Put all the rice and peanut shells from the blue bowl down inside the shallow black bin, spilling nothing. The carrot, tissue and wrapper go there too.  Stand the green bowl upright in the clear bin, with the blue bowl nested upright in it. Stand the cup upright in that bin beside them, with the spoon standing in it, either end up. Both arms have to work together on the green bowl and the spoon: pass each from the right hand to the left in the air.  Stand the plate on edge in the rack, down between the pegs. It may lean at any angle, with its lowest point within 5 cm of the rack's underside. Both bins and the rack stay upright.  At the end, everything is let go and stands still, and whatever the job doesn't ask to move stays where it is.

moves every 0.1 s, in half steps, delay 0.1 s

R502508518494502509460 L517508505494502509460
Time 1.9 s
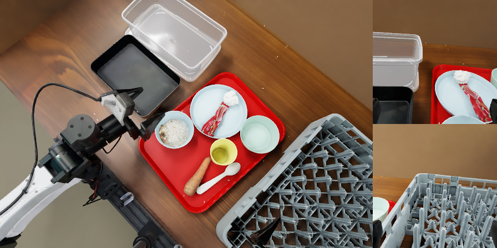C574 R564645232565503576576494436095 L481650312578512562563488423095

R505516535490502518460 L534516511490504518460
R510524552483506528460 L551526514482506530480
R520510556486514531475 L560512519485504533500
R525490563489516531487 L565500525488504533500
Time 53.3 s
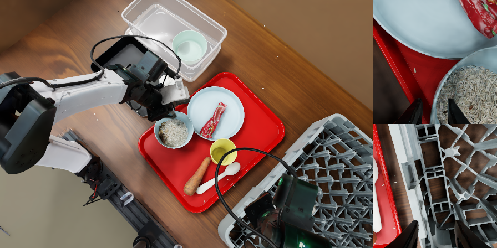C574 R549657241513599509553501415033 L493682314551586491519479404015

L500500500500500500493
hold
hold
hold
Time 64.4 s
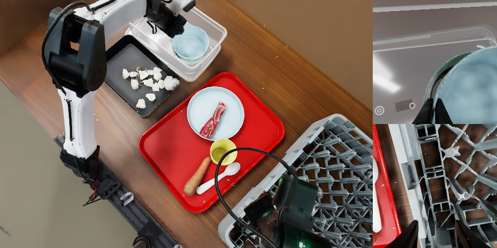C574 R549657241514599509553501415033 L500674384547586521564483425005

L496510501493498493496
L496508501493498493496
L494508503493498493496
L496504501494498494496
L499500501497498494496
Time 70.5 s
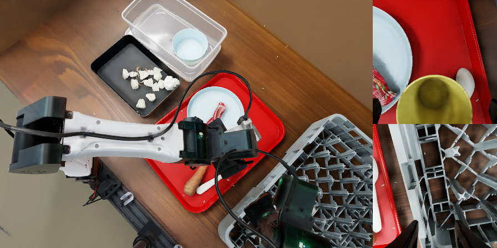C574 R549657241514599509553501415033 L532665283542589517545496411094

L497504500510500501500
L496504501510500504500
L496502501509500503500
L497502503506500503500
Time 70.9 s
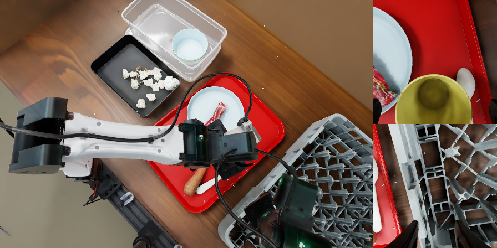C574 R549657241514599509553501415033 L532665283542589519545498411094

hold
hold
hold
hold
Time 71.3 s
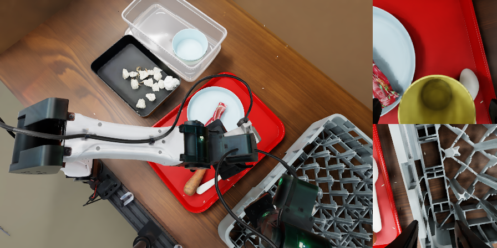C574 R549657241514599509553501415033 L532665283541589521545500411094

hold
hold
L500514497
L500528497
L497538497
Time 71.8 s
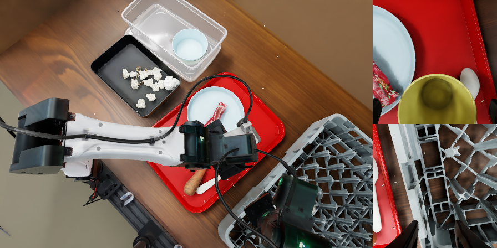C574 R549657241514599509553501415033 L532666283541589521545500411094

L496538496
L497532497
L500524497
L499522499
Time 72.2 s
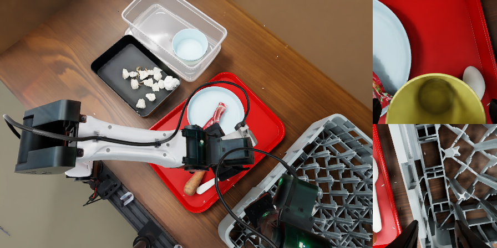C574 R549657241514599509553501415033 L531672283541589521545501411094

L499514499
L499514499
L500516500
L499518499
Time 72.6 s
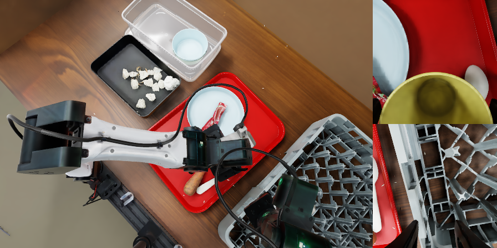C574 R549657241514599509553501415033 L531674283541589521545501410094

L499514499
L500508500
hold
hold
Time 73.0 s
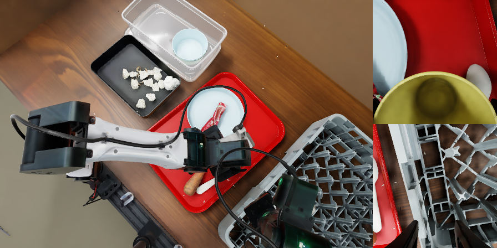C574 R549657241514599509553501415033 L531676282540589521544501410094

hold
L500502500500500497460
L500502500501500499460
L500500500500500500460
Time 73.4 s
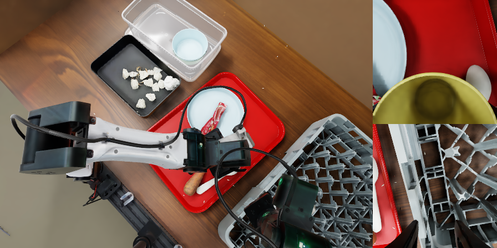C574 R549657241514599509553501415033 L531676282541589521544500410075

L499500499500500500460
L500500500500500500460
L500480500
L499460499
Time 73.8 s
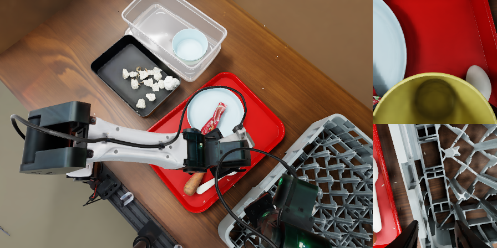C574 R549657241514599509553501415033 L531676282541589521544501410075

L500430500
L508402500500500494490
L523376500500500486490
L533360501500500480490
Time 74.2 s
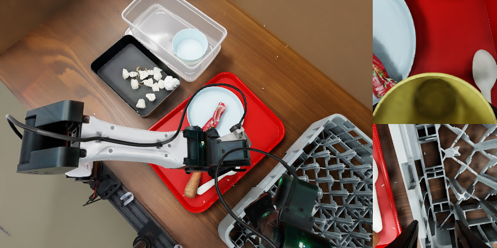C574 R549657241514599509553501415033 L527673283533592521544505410075

L527360507500500480490
L519368513500498480490
R487506516 L507380532500496480490
R475510531 L499390550500494483490
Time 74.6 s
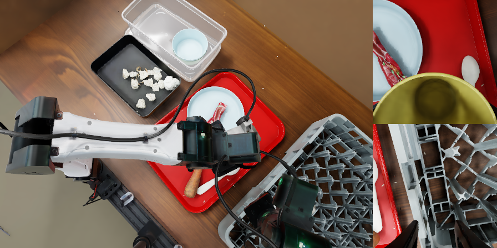C574 R549657241514599510553501415033 L528658283535591521545504411075

R462516550 L489408571501490484490
R454520561497504503500 L485424578500490483490
R454516570499506501500 L478440579500490486490
R454512575503508500500 L475450579498492487490
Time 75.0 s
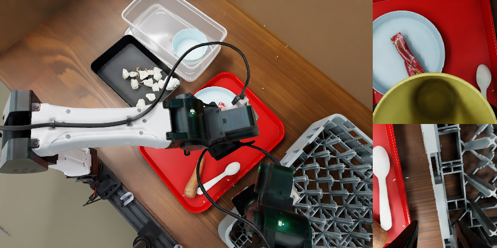C574 R543660246512599508555500417033 L525651292535591524550504414075

R454516575503508500500 L471458578498494490490
R454520573503508500500 L470464577498494490490
R460534567503508500500 L468468575498494490490
R462544561501508499500 L467470574498494490490
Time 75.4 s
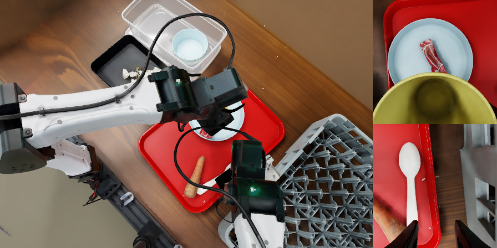C574 R533665258511599508555500416033 L520648308534590527558503419075

R475560543500506500500 L467472574500494492490
R485570530 L467474574500494492490
R494564509 L468474575501496490490
R494562489490502502500 L471474578501496490490
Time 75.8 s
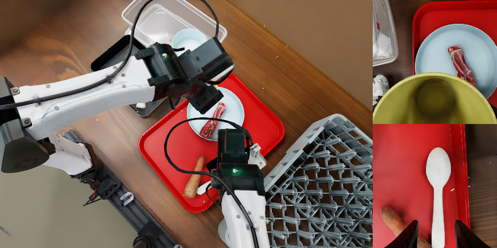C574 R530673266511599512553504415033 L514648321531590530564503423075

R496542487490502502500 L472474577500496492490
R496526490492502500500 L474476578500494492490
R496518493494502500500 L480474581501494490490
R496518493 L481472582503494491490
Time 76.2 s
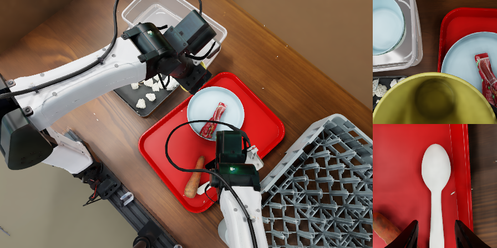C574 R530677266511599510552502415033 L507648333529590531569503428075

R496518493 L482470586504494490490
R497518492494500500500 L481468588504494490490
R496514493 L480470589504494490490
R497508497 L480470589504494490490
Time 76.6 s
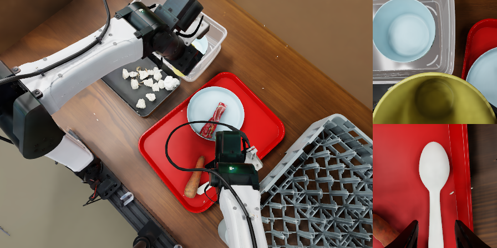C574 R530679265511599508552501415033 L501648346527590533574503433075

R499504499 L478472588504494490490
L477472586503494491490
L477472586503494491490
L475472588503494491490
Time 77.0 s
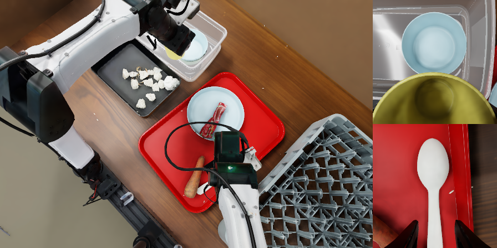C574 R529680265511599507552501415033 L496648360525590536579503438075

L474472587503494491490
L471472587503492491490
L471472587506492491490
L471474587506492491490
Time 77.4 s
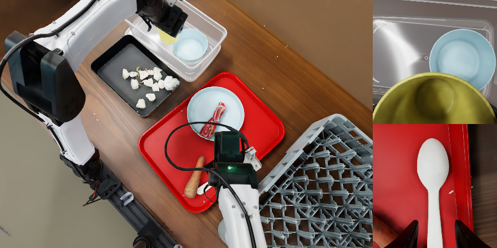C574 R529680265511599507552500415033 L492648372523590536582502443075

L471480587504492493490
L471486587504492493490
L472502579504494493490
L474516572504494493490
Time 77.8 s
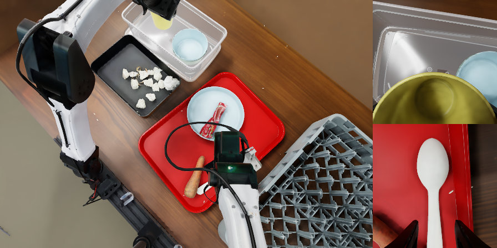C574 R529680265511599507552500415033 L486649386520590539586502449075

L481534557504496493490
L488544550506498491490
L492556528501500493490
L492568509496502496490
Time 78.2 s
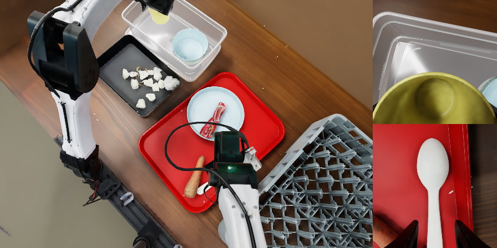C574 R529680265511599507552500415033 L484655395520588542588503453075

L493560501494502497490
L494548503
L494536506
L494532506
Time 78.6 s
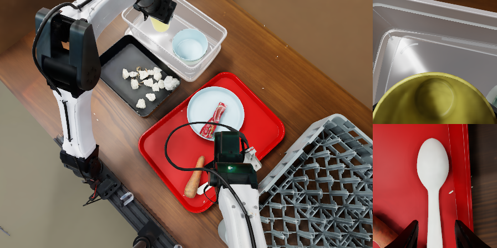C574 R529680265511599507552500415033 L483666396519589541588503453075

L494532503
L494526503
L494518503
L494516506
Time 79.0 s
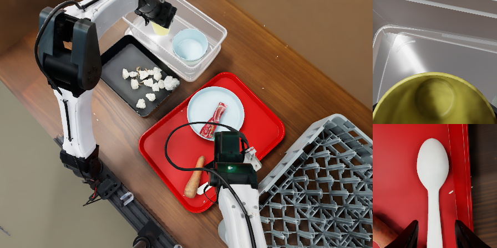C574 R529680265511599507552500415033 L483671395519589541588503453075

L496516507500502494490
L494518506
L494520503
L493514504
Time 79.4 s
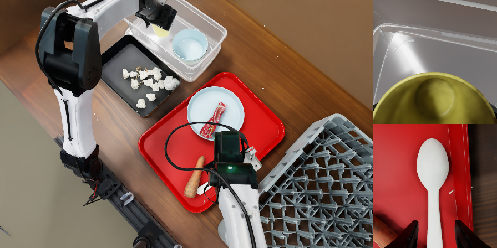C574 R529680265511599507552500415033 L483674396520589542588503453075

L494506506
L494502506
L496500507
L496500507
L496500507
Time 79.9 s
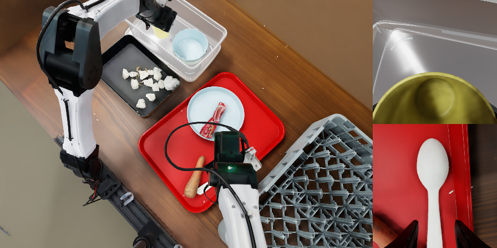C574 R529680265511599507552500415033 L483675395520589541588502453075

L496498507
L497496506
L501494504
L503494503
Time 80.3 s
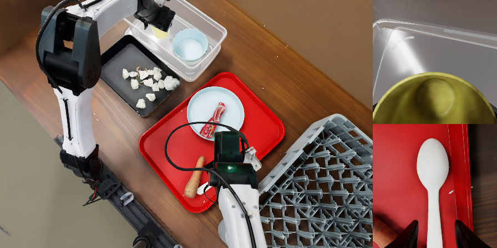C574 R529680265511599507552500415033 L482676396521589540588500452075

L501496504
L501496504
L500496503
L500496503
L500496503
L500496503
L500496503
L500496503
L500496503
L500496503
L500496503
L500496503
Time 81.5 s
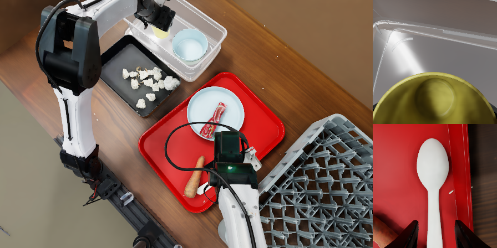C574 R529680265511599507552500415033 L483675396522589540588500452075

hold
hold
hold
hold
L499502499500500500514
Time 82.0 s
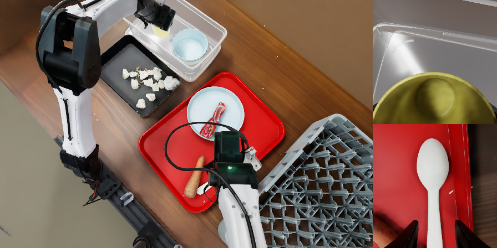C574 R529680265511599507552500415033 L483675396522589541588500452075

L499502499500500500514
L499502499500500500513
hold
hold
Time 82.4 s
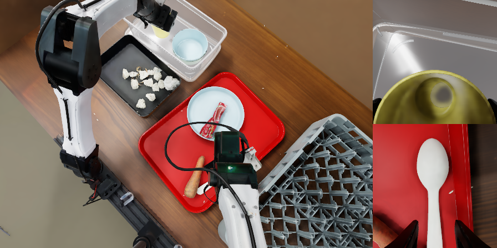C574 R529680265511599507552500415033 L483675396522588541588500452088

hold
R500514503 L500482497
R500530503500498500500 L500464497
R500550500 L501436499
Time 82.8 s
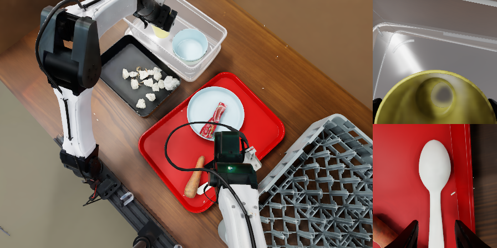C574 R529680266511599509552502415033 L483675396522589540588500452089

R501564496494496500500 L503410506
R500554494494494500500 L507398499
R500540494494494500500 L510390493507500499500
R500522497497496500500 L518396473507500499500
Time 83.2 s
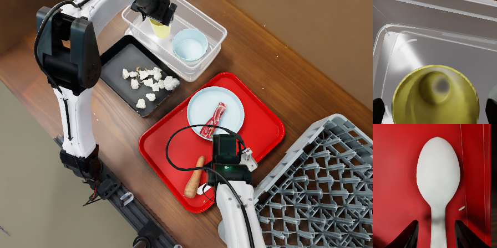C574 R529689266511599509553502415033 L482667395521591537588499452089

R500512497 L529396459508502497500
R501508496 L538416439508502497500
R500506497 L546434427507502499500
R501506499 L544464415
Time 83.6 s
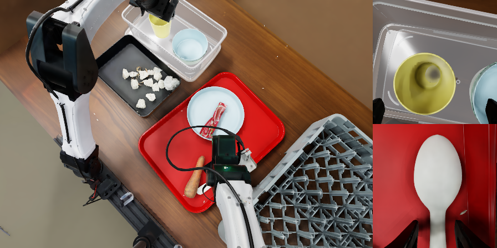C574 R529690266511599509553501415033 L485657389522590537587499451089

R501506499 L539488412499500501500
R500506497 L536498412
R499504499 L535498413499498501500
R499504499 L533494415500498503500
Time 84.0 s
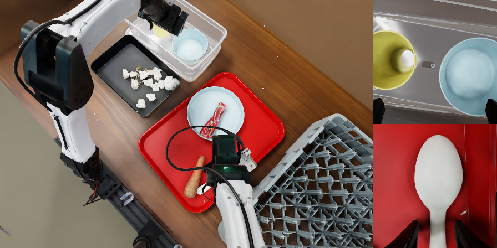C574 R529690266511599509554501416033 L491657377522591535586499449089

R500504497 L533492415
R500504497 L532492416501496501500
R499504499 L530494415499496501500
R499504499 L529496413
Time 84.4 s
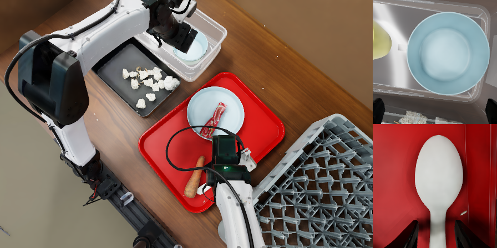C574 R529690266511599509554501416033 L497658364521592532585499447089

R499504499 L527498415500496503500
R500504497 L529498413
R500504497 L527498418501496501500
R500504497 L526500416500496500500
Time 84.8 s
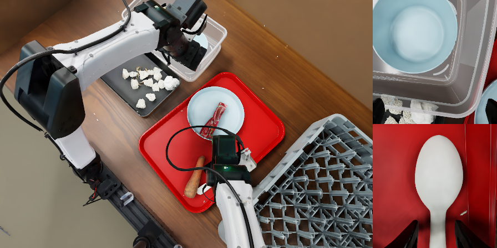C574 R529690266511599509554501416033 L503660351520593530584499446089

R499504499 L525500418500496500500
R499504499 L525500418501496501500
R499504499 L525500418501496501500
R499504499 L525500418501494501500
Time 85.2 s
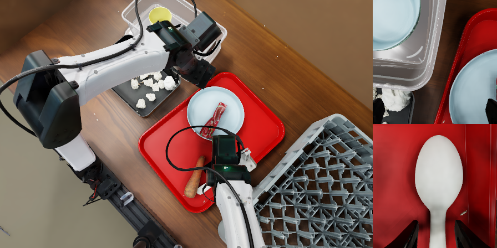C574 R529690266511599509554501416033 L509662338519594527583499444089

R500504497 L522502418499494501500
R500504497 L520504419499494501500
R500504497 L513508426500494503500
R500504497 L505506443500494503500
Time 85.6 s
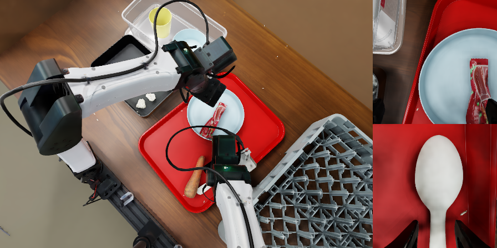C574 R529690266511599509554501416033 L515664326519595525582498443089

R500504497 L500512455501494504500
R499504499 L497516463501494504500
R499504499 L495522465
R499504499 L497520472
